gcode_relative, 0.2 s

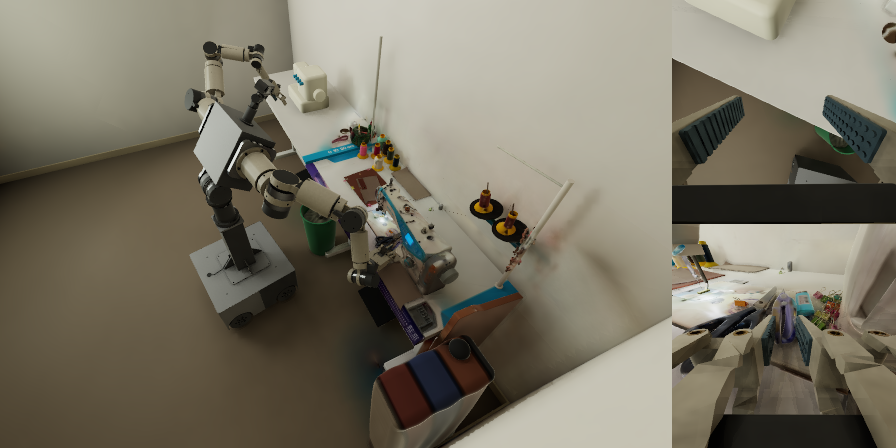R 574 -694 21, 92 20 -34, 21 -98 0, 20. L 639 470 208, 41 11 -91, 26 -97 0, 76. Base. Head -46 47. Camera -160 -1274 1254, 37 53 -76, 82 -57 0

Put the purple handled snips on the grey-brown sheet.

T1 G91 G1 X-18.4 Y5.1 Z17.7 A0.1 B0.2 C0.1 S0.0
T2 G91 G1 X-0.1 Y0.1 Z-0.3
M100 (base) 0.0 0.0 0.1
